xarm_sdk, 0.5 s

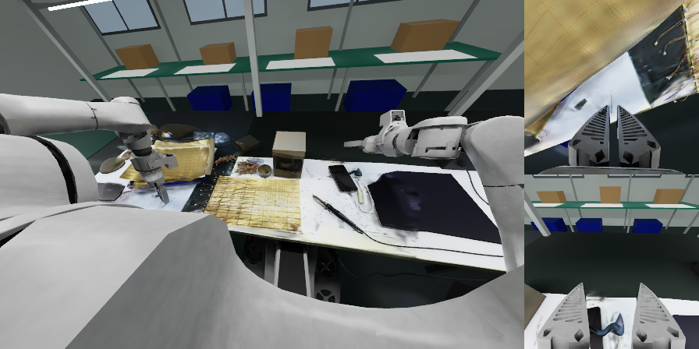R 459 -275 132, 76 1 -65, 2 -100 0, 119. L 144 574 35, -25 12 -96, -48 -88 1, 17. Base. Head 11 49. Camera -122 37 569, 64 17 -75, 16 -98 -9
right.set_servo_cartesian([459.5, -274.6, 132.2, 179.8, -49.7, 1.4])
right.set_gripper_position(843)
left.set_servo_cartesian([144.2, 574.2, 34.9, 179.4, 16.0, -28.7])
left.set_gripper_position(119)
base.move(0.0, 0.0, 0.0)
head.move(10.9, 49.4)

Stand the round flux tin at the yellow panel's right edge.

right.set_servo_cartesian([459.6, -274.6, 132.4, 179.7, -49.8, 1.4])
right.set_gripper_position(847)
left.set_servo_cartesian([164.6, 500.2, 61.8, 179.8, 11.5, -41.0])
left.set_gripper_position(193)
head.move(10.9, 49.3)
